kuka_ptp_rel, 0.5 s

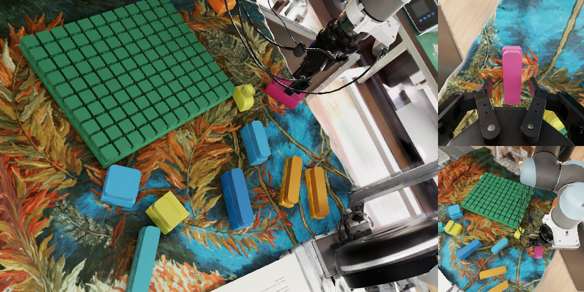R joints 22 -74 93 -107 -89 -15, 491 328 67, 0 0 -100, 64 -77 0, 62. Camera 800 -368 755, -24 50 -83, 39 84 39

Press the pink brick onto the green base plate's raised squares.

PTP_REL {A1 0.03, A2 0.82, A3 1.87, A4 -2.75, A5 0.02, A6 -0.48}
GRIP(48.1)
